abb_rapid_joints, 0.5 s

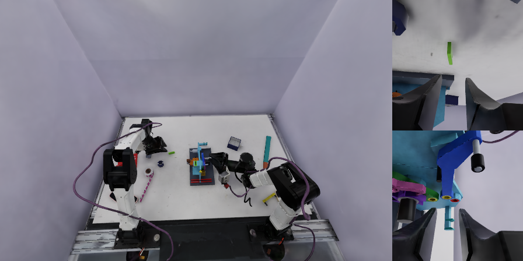R joints 20 103 30 64 -55 -79, 335 -52 134, 24 97 -8, 32 0 95, 30. L joints -2 124 99 -59 14 -103, 445 217 68, 9 -25 -97, 98 18 4, 32. Camera -55 41 878, 62 -2 -79, -4 -100 0
T_ROB_R: MoveAbsJ [20.3,103.3,29.8,64.4,-55.3,-79.2], vmax, fine, tool0;
T_ROB_R: g_MoveTo 29.7;
T_ROB_L: MoveAbsJ [-2.3,124.4,98.7,-58.8,14.4,-103.2], vmax, fine, tool0;
T_ROB_L: g_MoveTo 32.5;

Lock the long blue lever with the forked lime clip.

T_ROB_R: g_MoveTo 29.4;
T_ROB_L: MoveAbsJ [-2.7,125.3,99.3,-60.3,15.2,-103.6], vmax, fine, tool0;
T_ROB_L: g_MoveTo 33.1;
